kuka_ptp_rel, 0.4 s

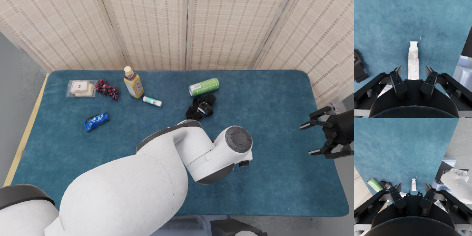R joints -5 -24 -29 -140 6 107 13, 341 -418 291, 0 34 -94, -100 0 0, 70. L joints -22 17 -28 -131 17 145 -20, 331 -159 85, 1 2 -100, -100 -2 -1, 69. Camera 206 -14 858, 39 -1 -92, -8 -100 -2

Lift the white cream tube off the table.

R: PTP_REL {A1 -0.08, A2 -0.51, A3 0.16, A4 -0.36, A5 -0.08, A6 0.11, A7 0.17}
R: GRIP(69.5)
L: PTP_REL {A1 -1.77, A2 3.37, A3 1.94, A4 1.31, A5 2.04, A6 1.42, A7 -1.34}
L: GRIP(63.5)
